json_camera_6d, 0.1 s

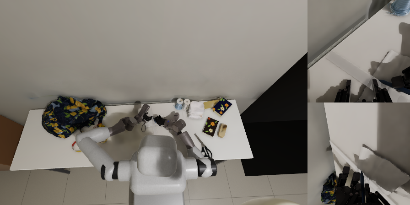R 10 140 1373, -66 -11 74, 21 92 33, 7. L -41 109 1406, 51 -16 85, 74 58 -33, 43. Camera 1309, -2 -47 -88
{"right": {"position": [0.010, 0.140, 1.373], "rotation": [0.720, -0.373, 0.584, 0.213, 0.921, 0.326], "gripper": 0.007}, "left": {"position": [-0.041, 0.109, 1.406], "rotation": [0.443, -0.796, -0.413, 0.740, 0.585, -0.333], "gripper": 0.043}}

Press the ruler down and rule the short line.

{"right": {"position": [0.016, 0.158, 1.365], "rotation": [0.724, -0.369, 0.583, 0.214, 0.923, 0.319], "gripper": 0.000}, "left": {"position": [-0.045, 0.122, 1.414], "rotation": [0.458, -0.802, -0.383, 0.740, 0.583, -0.336], "gripper": 0.044}}
